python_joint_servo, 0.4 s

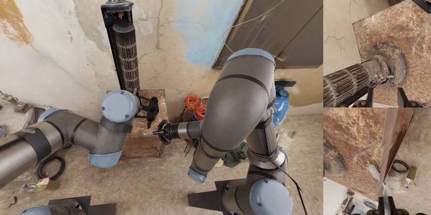R joints -36 -131 -148 56 102 136, 346 -18 564, 26 71 -66, -91 -5 -41, 9. L joints -116 -80 -133 -24 101 83, 402 76 769, 56 -5 -83, -79 25 -56, 35. Camera 40 34 1303, 53 -12 -84, -10 -99 7
right.servo_j([-0.629, -2.280, -2.580, 0.984, 1.782, 2.378])
right.gripper.move(0.009)
left.servo_j([-2.020, -1.402, -2.314, -0.424, 1.770, 1.442])
left.gripper.move(0.035)

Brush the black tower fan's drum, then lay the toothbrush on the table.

right.servo_j([-0.710, -2.416, -2.507, 1.453, 1.647, 2.700])
right.gripper.move(0.000)
left.servo_j([-2.174, -1.630, -2.255, -0.268, 1.834, 1.712])
left.gripper.move(0.034)
